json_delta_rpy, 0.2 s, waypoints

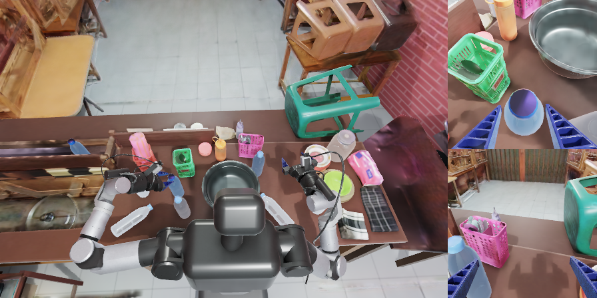R 444 -322 275, 94 25 -24, 26 -96 0, 103. L 367 293 224, 45 -64 -62, -82 -57 0, 53. Camera -159 10 1339, 52 1 -85, -2 -100 -2

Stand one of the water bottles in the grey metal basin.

{"left": {"position": {"x": 3.5, "y": -5.8, "z": -5.3}, "rotation": {"roll": 0.3, "pitch": 0.0, "yaw": -0.2}, "grip": 0.45}}
